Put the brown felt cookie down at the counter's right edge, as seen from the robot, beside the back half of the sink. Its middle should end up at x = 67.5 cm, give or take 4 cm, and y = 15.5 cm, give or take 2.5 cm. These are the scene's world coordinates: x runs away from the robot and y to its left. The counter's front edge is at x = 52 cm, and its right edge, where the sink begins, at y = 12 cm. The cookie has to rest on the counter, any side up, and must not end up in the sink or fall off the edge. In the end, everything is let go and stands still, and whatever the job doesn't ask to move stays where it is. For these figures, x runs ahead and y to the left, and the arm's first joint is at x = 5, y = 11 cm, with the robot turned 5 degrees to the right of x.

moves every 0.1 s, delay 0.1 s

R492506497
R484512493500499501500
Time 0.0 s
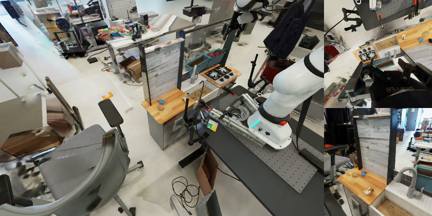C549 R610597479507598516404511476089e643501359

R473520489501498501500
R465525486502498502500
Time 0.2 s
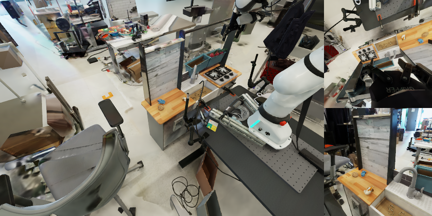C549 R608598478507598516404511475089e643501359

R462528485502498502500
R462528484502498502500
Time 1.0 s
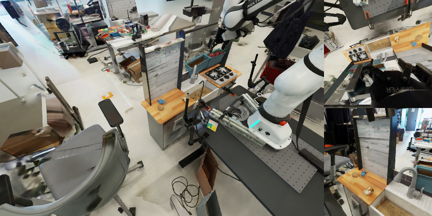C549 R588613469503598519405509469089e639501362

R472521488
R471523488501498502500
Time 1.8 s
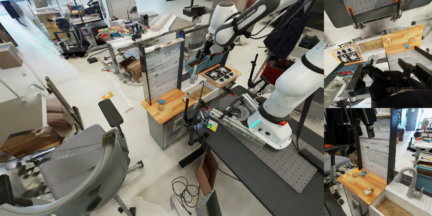C549 R570627461498598520407506464089e633502369

R474522490502498501500
R472523489502498501500
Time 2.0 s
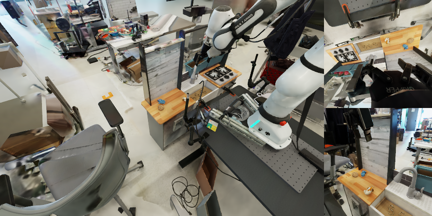C549 R566631458497598521408505462089e631503371

R470524489502497502500
R465526488503497502500
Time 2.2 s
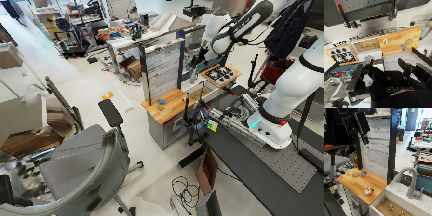C549 R562634456496598522408505461089e629503374

R471522491502498502500
R470523491502498502500
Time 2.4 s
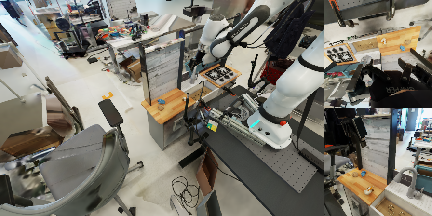C549 R558638454495597523409505459089e627504376

R467524492502497503500
R463527491502497503500
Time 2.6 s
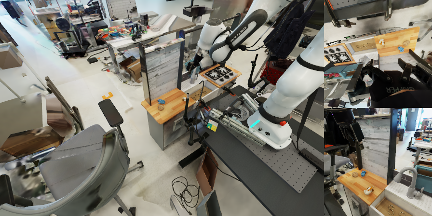C549 R554641451494597523409505458089e625505379

R468522493501498502500
R466524493501498502500
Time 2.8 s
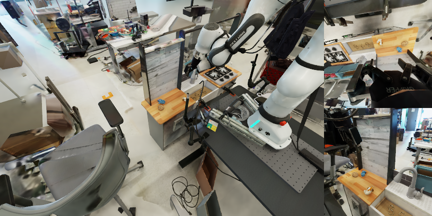C549 R550645449493597524410504456089e622506382

R464525494502497503500
R461528493502497503500
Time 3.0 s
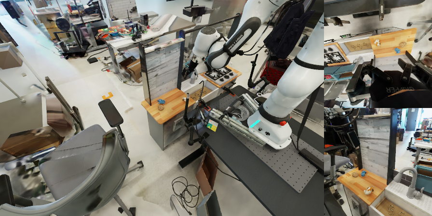C549 R545649447492597524411504455089e619508385

R469524496502498502500
R468526496502498502500
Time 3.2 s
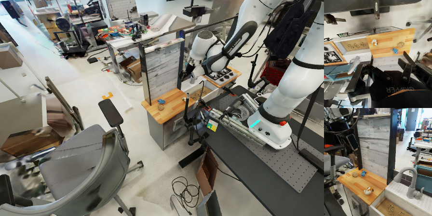C549 R541652444490596525412503453089e616510387

R466527496502497503500
R463530494502497503500
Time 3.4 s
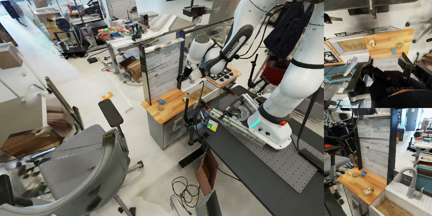C549 R537656443490596525412503452089e612512389

R469525496502498502500
R468527496502498502500
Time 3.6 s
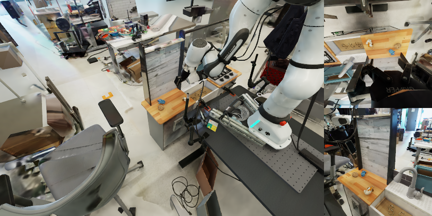C549 R533660441488596525413502451089e608515391

R465528496502498503500
R462531495502497503500
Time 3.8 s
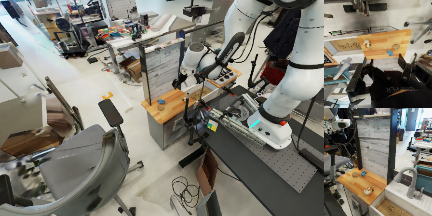C549 R529664439487596526414502450089e604517392

R468527498502498502500
R468529498502497502500
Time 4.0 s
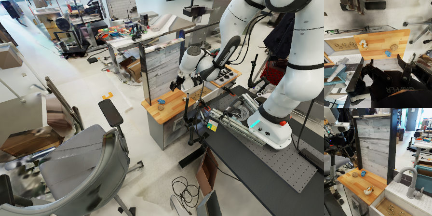C549 R525668437486596526414502449089e600520393

R466531498502497503500
R463534497503497503500
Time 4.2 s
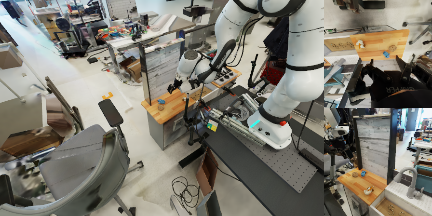C549 R521672435486595526415502447089e596524394

R469528498502498503500
R468531498502498502500
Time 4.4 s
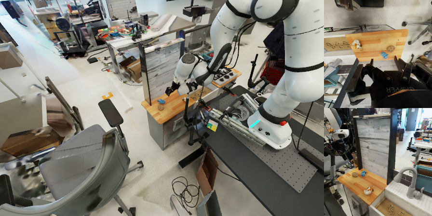C549 R517676434484595526416501446089e591527394

R467533499502498503500
R465537500502497503500
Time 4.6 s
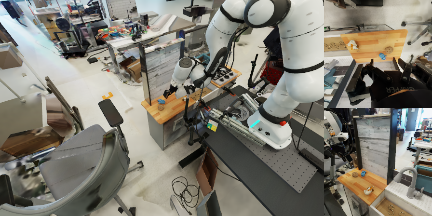C549 R513680432484595527416501446089e587531393

R471531501502497503500
R473532502502498502500
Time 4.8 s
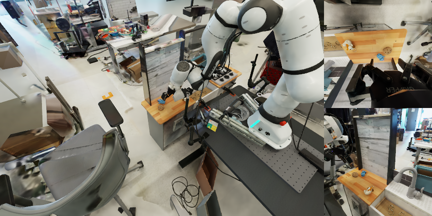C549 R510685431483595527417501445089e583535393

R475530505
R476527506
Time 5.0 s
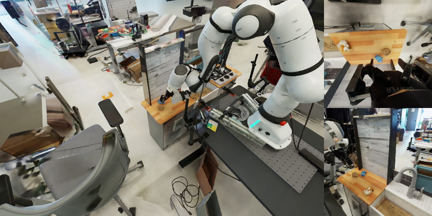C549 R507690431483595527417501444089e579540393

R478525506
R481521506
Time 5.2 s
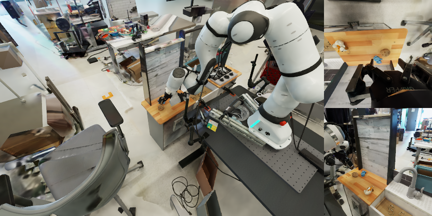C549 R505693431483595527417501444089e577543393

R484516506
R486513506
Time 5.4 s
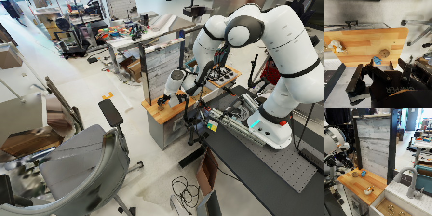C549 R503697431483595527417501444089e575547393

R488510506
R489510506
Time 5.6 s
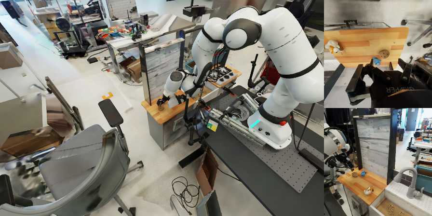C549 R502698431482595527417501444089e574549394

R490510506
R491510506
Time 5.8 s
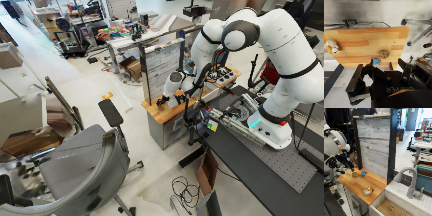C549 R501700431482595528417501444089e574550394

R491510506
R492507505
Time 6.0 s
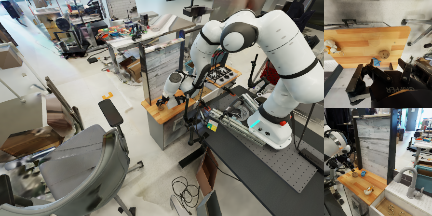C549 R501701432482594528418501443089e573551394

R492504505
R493502504
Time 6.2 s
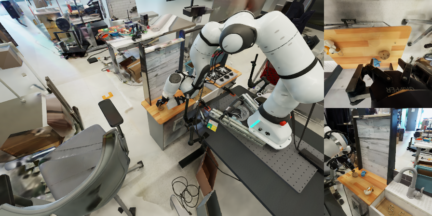C549 R500702432482594528418501443089e573552394

R493500504
R494500504
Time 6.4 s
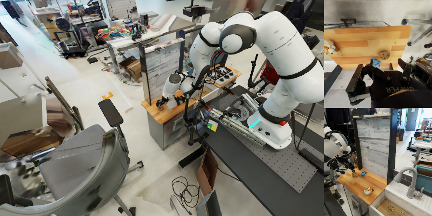C549 R500702432482594528418501443089e573553394

R494500504
R496501503
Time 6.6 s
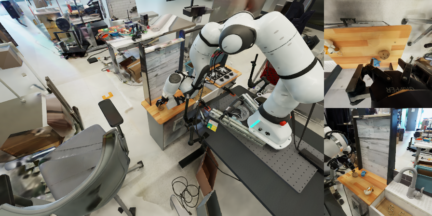C549 R500702432482594528418501443089e573553394

R497501502
hold
